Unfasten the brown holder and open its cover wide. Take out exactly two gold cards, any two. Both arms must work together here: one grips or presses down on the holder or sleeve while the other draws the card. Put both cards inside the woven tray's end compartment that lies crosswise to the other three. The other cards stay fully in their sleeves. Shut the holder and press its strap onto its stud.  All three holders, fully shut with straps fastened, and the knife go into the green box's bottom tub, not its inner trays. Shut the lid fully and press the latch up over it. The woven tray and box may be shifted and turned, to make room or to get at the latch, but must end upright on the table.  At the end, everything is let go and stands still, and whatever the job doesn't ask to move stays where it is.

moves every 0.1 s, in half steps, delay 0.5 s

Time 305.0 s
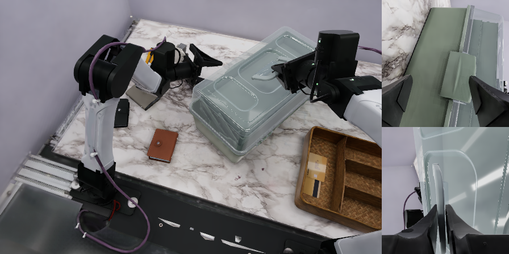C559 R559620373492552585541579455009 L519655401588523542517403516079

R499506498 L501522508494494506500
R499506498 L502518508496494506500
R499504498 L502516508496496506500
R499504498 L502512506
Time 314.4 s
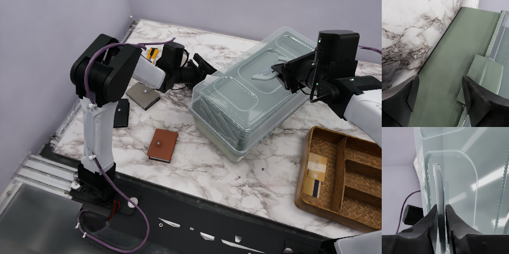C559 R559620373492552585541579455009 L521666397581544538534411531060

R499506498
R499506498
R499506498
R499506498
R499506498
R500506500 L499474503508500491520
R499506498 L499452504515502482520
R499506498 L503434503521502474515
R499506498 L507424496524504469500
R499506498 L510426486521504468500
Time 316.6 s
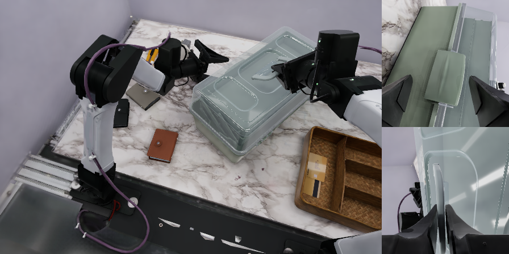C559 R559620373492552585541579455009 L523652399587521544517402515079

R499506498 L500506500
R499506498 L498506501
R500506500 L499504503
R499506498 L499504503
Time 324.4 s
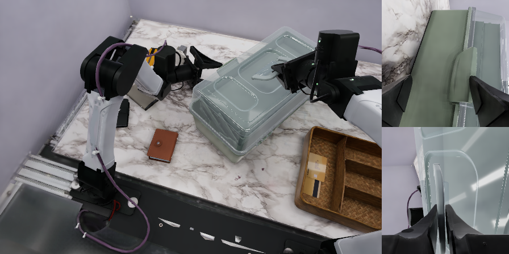C559 R559620373492552585541579455009 L520661402589519542515402514079

R500506500 L492484509494500506500
R499506498 L492470509492500507500
R499506498 L495460504491498511500
R499506498 L498456501489496512500
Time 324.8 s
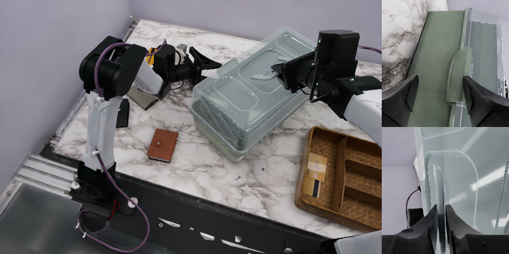C559 R559620373492552585541579455009 L520659402588518543514402512060

R499506498 L500464500487492517500
R499506498 L499476503485488519500
R499506498 L496496506484484522500
R502506499 L492510509482480523500
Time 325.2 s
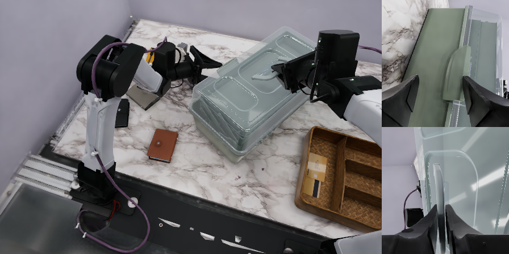C559 R559620373492552585541579455009 L520657401589521540516402515060

R499506498 L485528519484478522500
R499506498 L483534526487478519500
R499506498 L478536536493478517500
R499506498 L474536544494478514500
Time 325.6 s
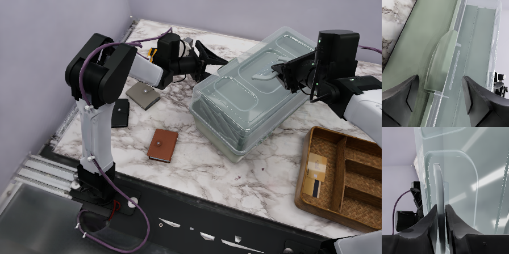C559 R559620373492552585541579455009 L524650395590527534522404518060

R499506498 L474538544494478514500
R499506498 L476542543494478514500
R499506498 L475548546496478514500
R500506500 L477552545495480512500
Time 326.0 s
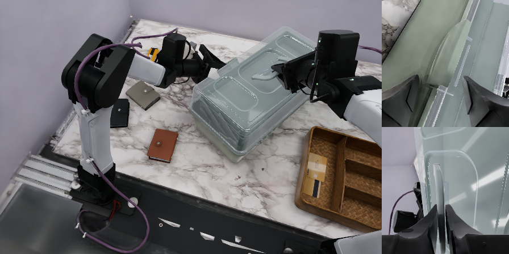C559 R559620373492552585541579455009 L525653392588536532529407524060

R499506498 L477554545497480511500
R499506498 L477558545497480509500
R499506498 L477550545499480509500
R499506498 L475548546499480509500
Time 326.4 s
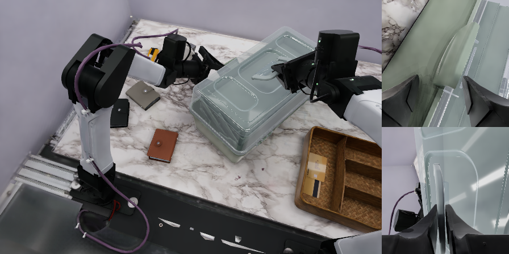C559 R559620373492552585541579455009 L524655392587538532531408526060

R502506499 L475548546499480509500
R499506498 L474548544499480509500
R499506498 L474544544501480508500
R499506498 L474540544501480508500
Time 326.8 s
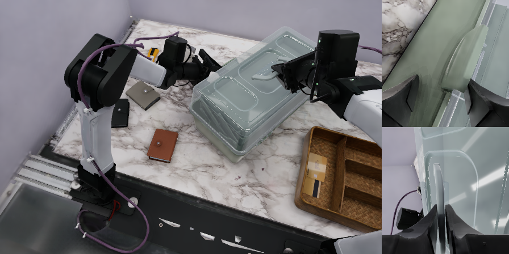C559 R559620373492552585541579455009 L524658392586540532532409527060

R502506499 L474536544500480506500
R499506498 L474536542498480507500
R499506498 L474536542498480507500
R499506498 L475536540498480507500
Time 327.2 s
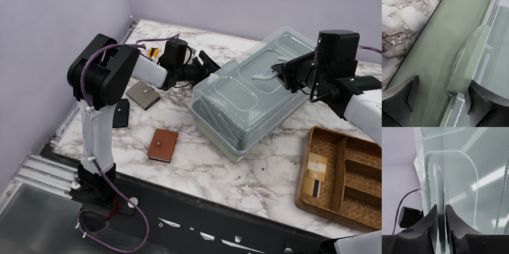C559 R559620373492552585541579455009 L525660392586540531533409527060

R499506498 L476532537498482507500
R499506498 L479522532498484507500
R499506498 L484512522497488505500
R499506498 L483512520497488505500
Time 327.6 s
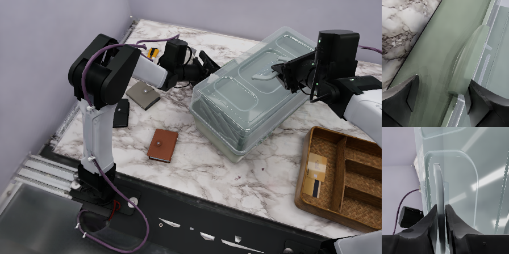C559 R559620373492552585541579455009 L525660393586540532532409526060

R499506498 L485512519497488505500
R506494492501500502493 L485512519497488505500
R513482483503500503493 L487512517497490505500
R519474475504500505492 L486512515497490505500
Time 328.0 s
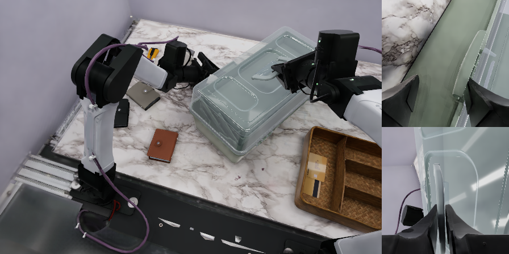C559 R559620373492552585541579455009 L524663394585541534533409527060

R527464466506500506493 L488512514497490505500
R534456455507500508493 L486512515497490505500
R543446446507502508493 L486512515497490505500
R556440432509502508493 L486512515497490505500
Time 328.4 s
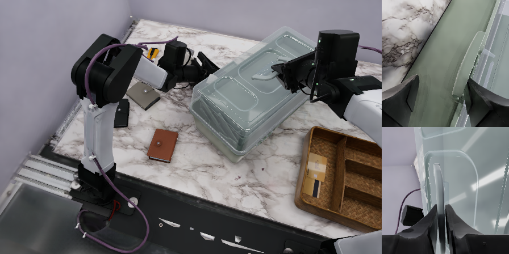C559 R559620373492552585541579455009 L524663395585540535533409526060

R565440420509502508493 L486512515497490505500
R572446411509502510493 L488514514496490506500
R577456408509502508493 L488514514496490506500
R559472428504502505493 L488514514496490506500
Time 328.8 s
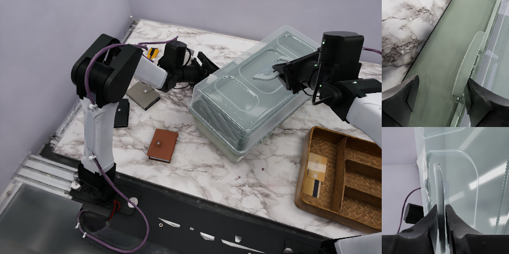C559 R560618371489549586539582458008 L524663395585540535533409526060

R557484429504502505493 L488512514496490506500
R559492428504502505493 L488512514496490506500
R550496440504502505493 L488514514496490506500
R554502432506502504493 L488514514496490506500
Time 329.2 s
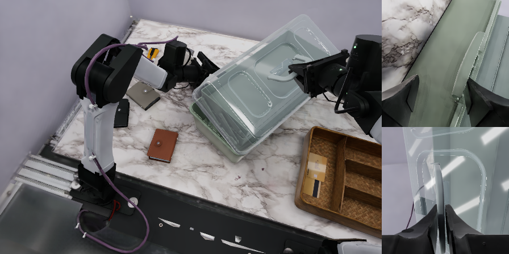C559 R567611363487544589535586463008 L524663395585540535533409526060

R556508433506504504493 L488512514496490506500
R545510443503502503493 L488512514496490506500
R549518438503502503493 L488512514496490506500
R551524437506502504493 L488514514496490506500
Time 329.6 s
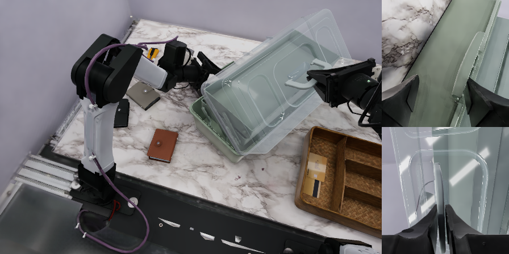C559 R577607352485539591531589467008 L524663395585540535533409526060

R542522449506502504493 L488514514496490506500
R543530446506502504493 L488512514496490506500
R542534449506500506493 L488512514496490506500
R535530457506500504493 L488512514496490506500
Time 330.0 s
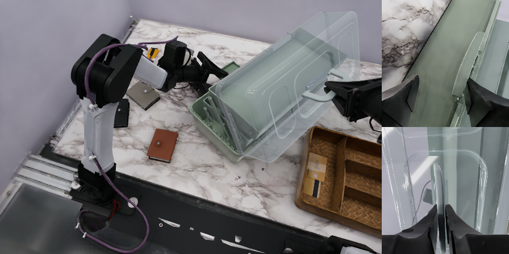C559 R583608345484536592528591470008 L524663395585540535533409526060

R536540455506500506493 L488512514496490506500
R536544455508500506493 L487514513496492506500
R528536462508500506493 L489514510495492504500
R528544462508500506493 L490514507495494504500
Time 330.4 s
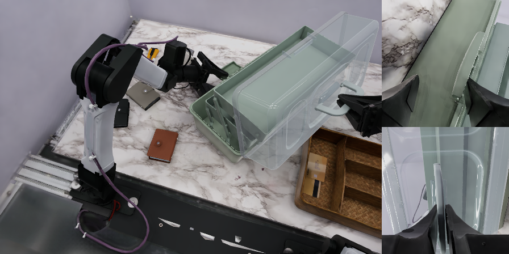C559 R591611336484532593524593473008 L524663395585540535533409526060

R528542462511500507493 L492514501495496504500
R520528470511498507493 L496514495495500504500
R519528473513498506494 L499516490493502504500
R514516479515498508494 L499516490492502502500
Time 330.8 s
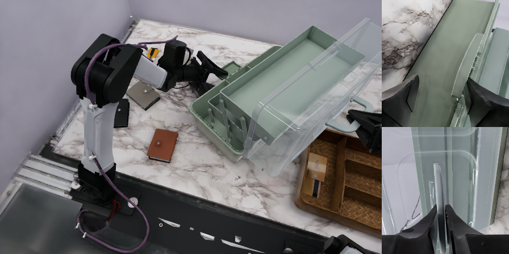C559 R598619329484529594521595475008 L523662397583541537532409526060

R516516478516498510494 L499514490492502502500
R512502484513498508494 L498516488492502502500
R509490489515498508494 L498514488492502502500
R508482491515498508494 L498514488494502502500
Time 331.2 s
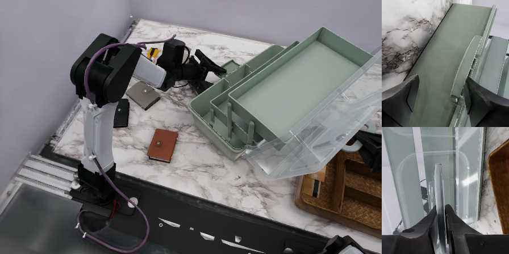C559 R602628324484528595520595475007 L522662398582541540532409527060

R507482489516498510494 L498514488494502502500
R508480491515500508494 L498514488494502502500
R510482491513500508494 L499514490495502504500
R510488491511502507494 L499514490495502504500
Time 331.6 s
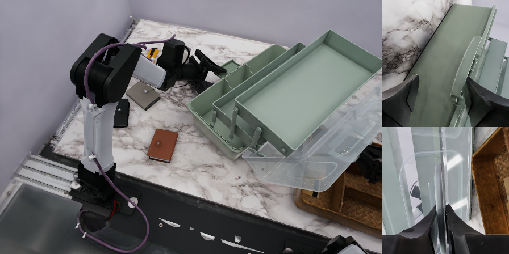C559 R603636321483526595519595477007 L522662398582541540532409527060

R511492488511502507494 L499516490495502504500
R513496487508504506494 L499514490495502504500
R513496487508504504494 L498514492495502504500
R511494490505504503494 L498514492
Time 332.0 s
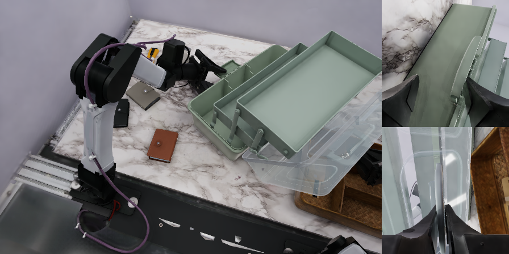C559 R604638321482523596517597480007 L522662398582541539532409527060

R510492493505504503494 L498514494
R510492493503504503494 L498514494
R510492493 L498512494
R510492493 L498512494
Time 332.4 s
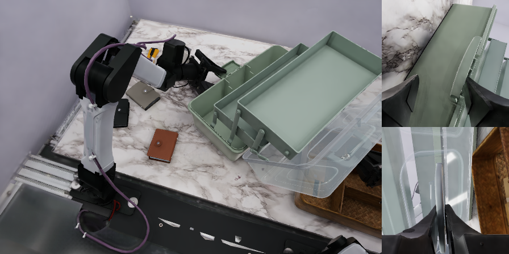C559 R604639320480519596515598484007 L522662398583541539532409528060

R510492493503506501494 L498514494
R509490495503506501494 L498514494
R509492495503506501494 L498514494
R509492495503506501494 L495500497497500503486
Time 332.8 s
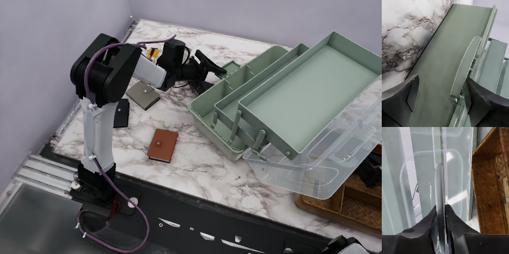C559 R605639320480519596514598484007 L522662398583541539532409528060

R511492494503506501494 L494486500497502503486
R509492495 L492476501495502504488
R509490495 L485472501494502506500
R509490495 L458470514496500506500
R509492495 L433466528
R509490495 L409462538501500504500
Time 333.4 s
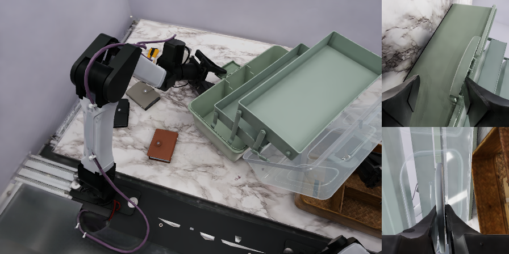C559 R605639320480518596514598484007 L523661398583540538531409527049

R509490495 L400460541
R509490495 L414432515501508508500
R509490495 L450388487504520505500
R509490495 L473350461505526509500
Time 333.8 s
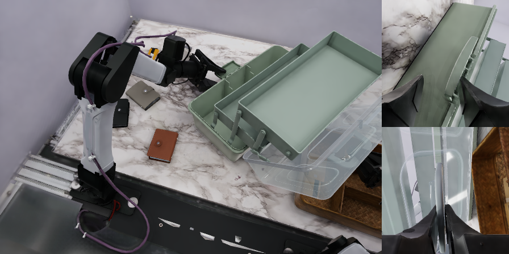C559 R605639320480518596514598484007 L520660399583543536533411531047

R509490495 L472326446504528511500
R509490495 L476366453512534524500
R509490495 L478422463517540534500
R509490495 L483486468520548544500
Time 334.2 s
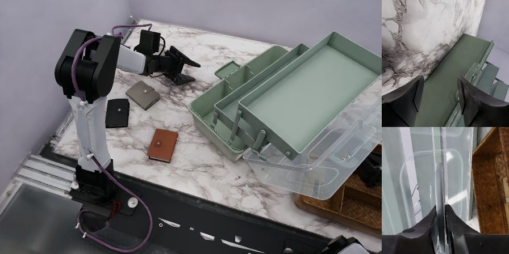C559 R605639319480518596514598484007 L497665409571557541538419546046

R509490495 L483520468520554550500
R509490495 L482530476520558550500
R509490495 L481528481522562550500
R509490495 L480516483521566546500
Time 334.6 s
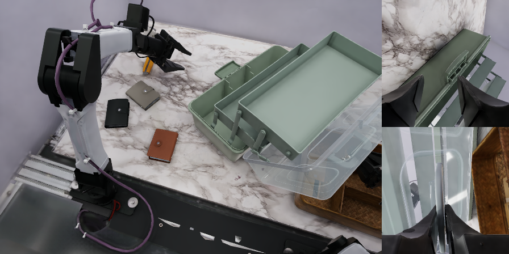C559 R605639319480518596514598484007 L490648408565566538551425543046

R509490495 L478508484520568544500
R509490495 L478504484517570541500
R509490495 L477502482515570539500
R509490495 L479498480510572537500
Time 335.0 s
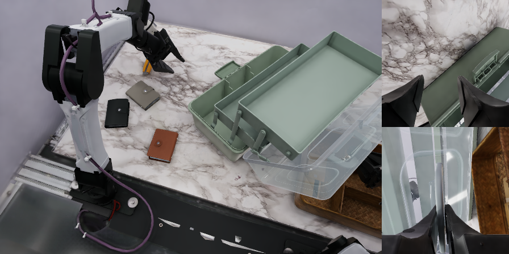C559 R605639319480518596514598484007 L483656406550582528577443529046

R509490495 L479494481507574535500
R509490495 L482488483505576534500
R509490495 L479486481502576531500
R509490495 L479484481497578530500
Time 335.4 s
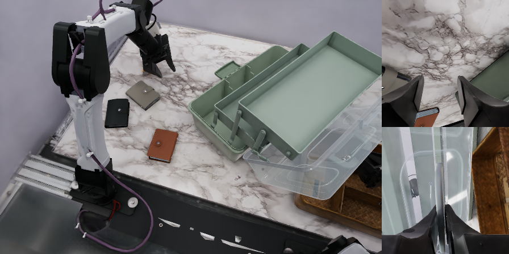C559 R605639319480518596514598484007 L474661405534592520593465506046

R509490495 L479482481494578527500
R509490495 L480478483492578526500
R509490495 L482476483488576523500
R509490495 L498476488492558513500
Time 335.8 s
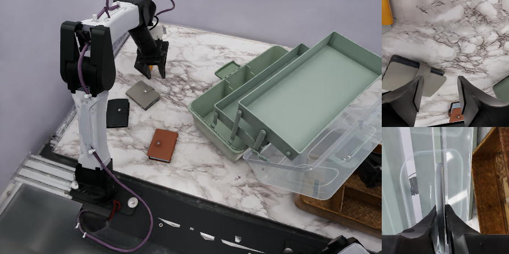C559 R605639319480518596514598484007 L466663403517598510597486479046

R509490495 L517476493497542503500
R509490495 L530480495500526494500
R509490495 L540480500503518489500
R509490495 L543482503506514486500
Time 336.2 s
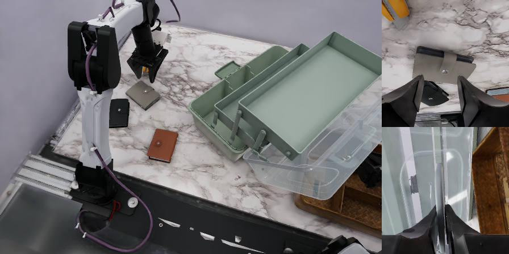C559 R605639319480518596514598484007 L457663401500600500587500451046

R509490495 L546482504506512486500
R509490495 L544484505506510486500
R509490495 L535486505506506486500
R509490495 L523488505505502488500
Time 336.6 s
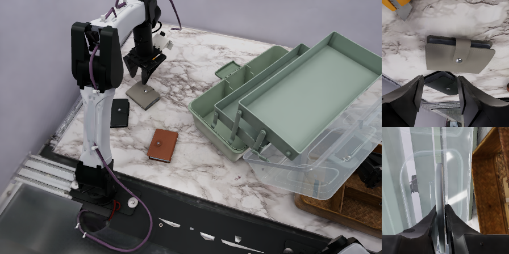C559 R605639319480518596514598484007 L454663400493600496580504440046

R509490495 L508490504504500492500
R509490495 L501490502
R509490495 L499490503
R509490495 L499490503
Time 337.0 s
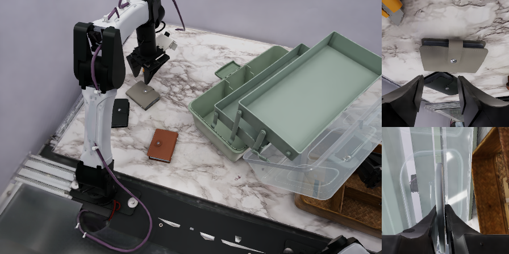C559 R605639319480518596514598484007 L458662400496600498577502436046

R509490495 L499490503
R509490495 L499492503
R509490495 L498496501
R509490495
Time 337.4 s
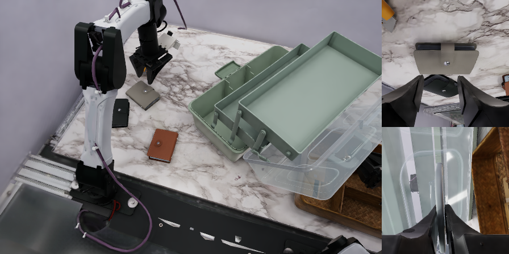C559 R605639319480518596514598484007 L460662399499600497576499435046

R509490495 L497504499
R509490495 L497506499
R509490495 L497504497
R509490495 L497504497
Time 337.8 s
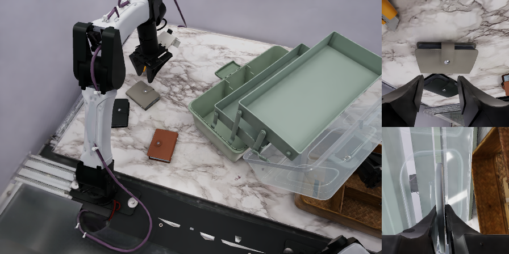C559 R605639319480518596514598484007 L460660400499600499576500435046

R509490495 L497504497
R509490495 L497504497
R509490495 L497504497
R509490495 L497504497
R509490495 L497504499
R509490495
R509490495
R509490495
R509490495 L501518496
R510490497 L503536491498502501500
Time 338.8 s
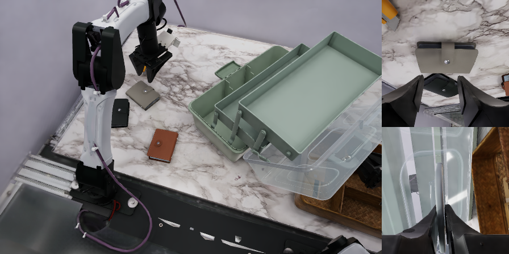C559 R605639319480518596514598484007 L460660400499600499576500435046

R510490497 L506548487500504500500
R509490495 L508542493
R507490496 L511528501508504498500
R507490496 L513516508510504497500
R507490496 L513510513510504497500
R507490496 L510510511508504498500
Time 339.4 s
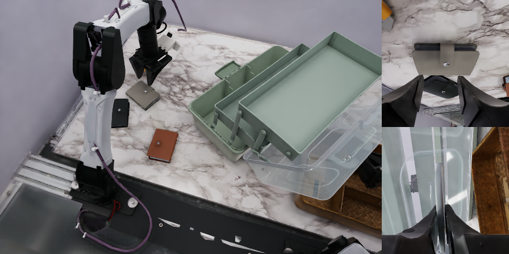C559 R605639319480518596514598484007 L459664398498600496576499435046

R507490496 L509510508508504498500
R507490496 L508512506506504498500
R507490496 L508514504
R507490496 L508516504
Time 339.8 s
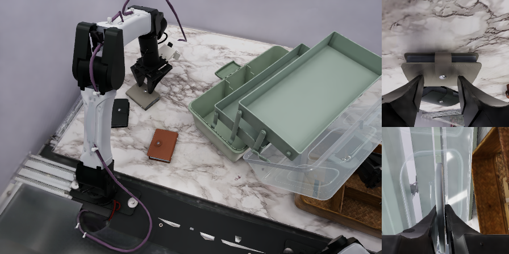C559 R605639319480518596514598484007 L459671396498600496576499435046

R507490496 L508514504
R507490496 L508514504
R507490496 L508514504
R507490496 L508514504
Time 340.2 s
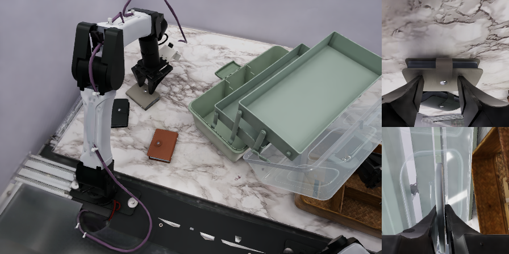C559 R605639319480518596514598484007 L459672397498600498576500435046

R508490498 L508514504
R508490498 L508514504
R508490498 L508514504
R508490498 L508514504
R506490498 L508512504499502498493
R506490498 L508508504499502498493
R506490498 L508510504499502498486
R506490498 L507510502499502498486
R506490500 L507510502499502498486
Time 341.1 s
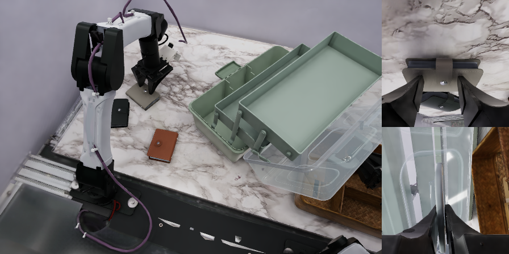C559 R605639319480518596514598485007 L459672397498600499576501435046

R507490502 L505510503499502498486
R505490503 L505510503499502498486
R505490503 L503510503499502498486
R505492503 L501508504500502500488
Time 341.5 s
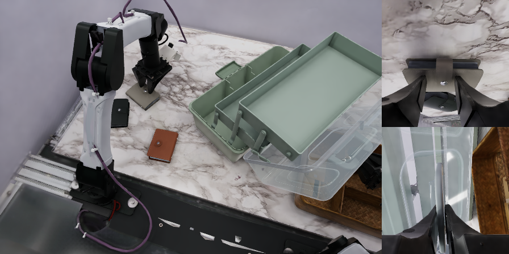C559 R605639319480518596513598485007 L459672397498600499576501434031

R505492503 L501508504500500500493
R505492503 L501510504500500500493
R505492503 L501508504500500500493
R505494503 L501508504
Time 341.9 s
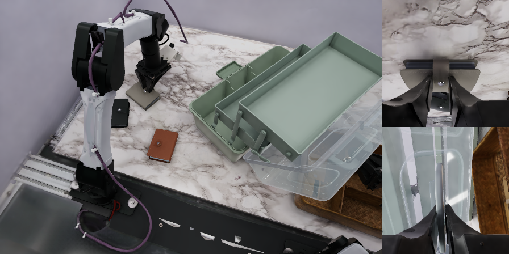C559 R605639318481518596513598485007 L460672397499600499575500434020

R505494503 L501508504
R505496503 L501508504
R505498503 L501508504
R504498501 L501508504
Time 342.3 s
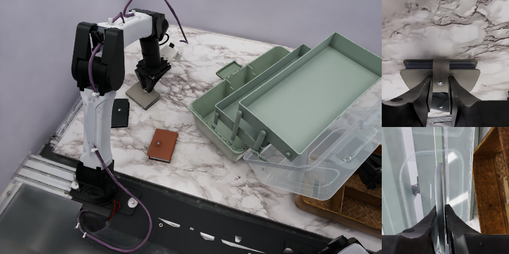C559 R605638318481517597513598485007 L460672397499600499575500434019

R504498501 L501508504
R504498501 L501508504
R504498501 L501508504
R504498501 L501508504
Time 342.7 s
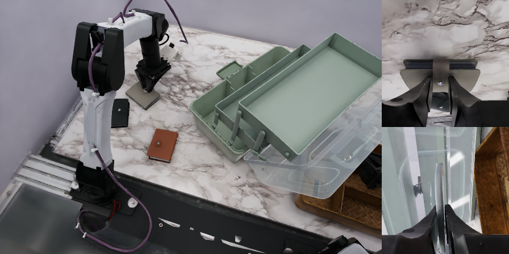C559 R605638318481517597513598485007 L460672397499600499575500434019

R503498501 L501508504
R503498501 L501508504
R503498501 L501508504
R503498501 L501508504
L501508504
R503498501 L501508504
L501488504
R503498501 L501466504
L501434504502500499490
L501402502506500498490
L498372492506500498490
L494356481504500499490
L503348470507490496490
L511344463509478495490
L524362452510464493490
L536376448511452490490
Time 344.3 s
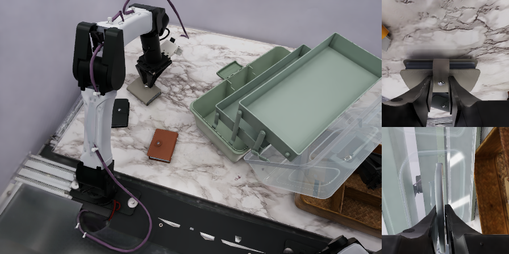C559 R605638318481517597513598485007 L461667401500600503575502434019

L543394446511446488490
L546402447513442487490
L544404454515438487490
L543404459517436486490
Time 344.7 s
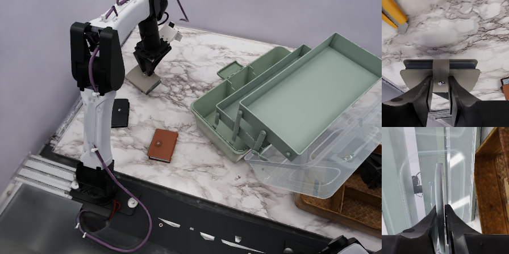C559 R605638318482517597513598485007 L463653402501600508578504438019

L541406459517436486490
L540410462519434488490
L541414464519434488490
L540416466521434487490
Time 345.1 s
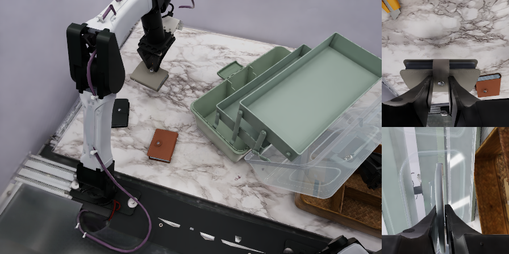C559 R606638319482517597513598485007 L469647398503599511589503454019

L540422468521434487490
L536428469521434487490
L534434470521434487490
L534440468521434487490
